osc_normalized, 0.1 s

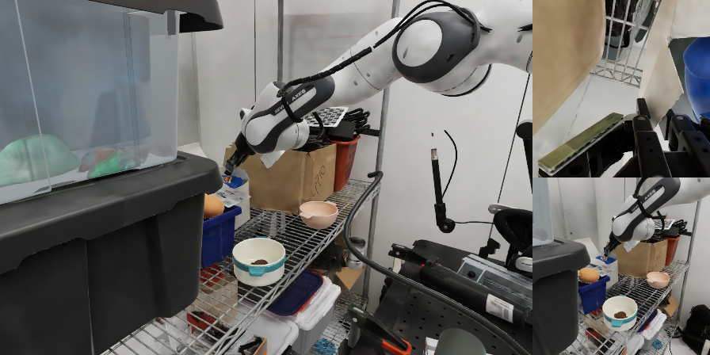R 904 -121 157, 63 0 -78, -25 95 -21, 14. Camera 185 579 453, 60 -74 -30, -78 -63 0

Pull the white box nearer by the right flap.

[0.002, -0.002, 0.008, -0.006, -0.006, -0.002, 1.00]
